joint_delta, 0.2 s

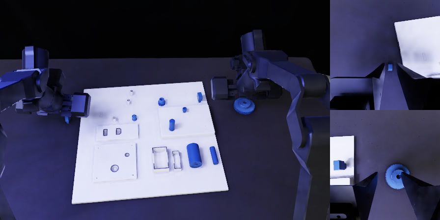R joints 3 119 89 -33 1 2, 497 -230 52, 45 1 -89, 2 -100 0, 45. L joints 5 107 72 -26 5 9, 445 277 56, 48 -4 -87, -9 -100 0, 22. Camera -120 -2 713, 65 -1 -76, -1 -100 0

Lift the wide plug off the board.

R569585686335512528483 L500495505492499498499
